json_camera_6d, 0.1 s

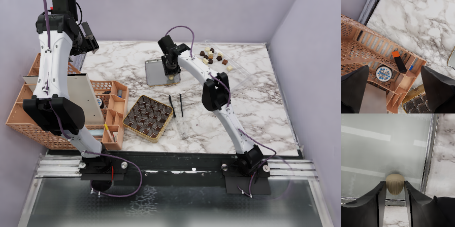R 0 -217 1036, -13 -1 99, 97 -20 12, 27. L -354 -238 750, -33 -12 94, 87 -44 25, 85. Camera 839, 0 -48 -88
{"right": {"position": [0.000, -0.217, 1.036], "rotation": [-0.196, -0.980, -0.038, 0.972, -0.199, 0.122], "gripper": 0.027}, "left": {"position": [-0.354, -0.238, 0.750], "rotation": [-0.380, -0.892, -0.247, 0.865, -0.437, 0.246], "gripper": 0.085}}

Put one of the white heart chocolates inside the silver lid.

{"right": {"position": [0.002, -0.216, 1.037], "rotation": [-0.195, -0.980, -0.033, 0.973, -0.198, 0.119], "gripper": 0.000}, "left": {"position": [-0.353, -0.238, 0.751], "rotation": [-0.381, -0.891, -0.246, 0.865, -0.438, 0.246], "gripper": 0.086}}
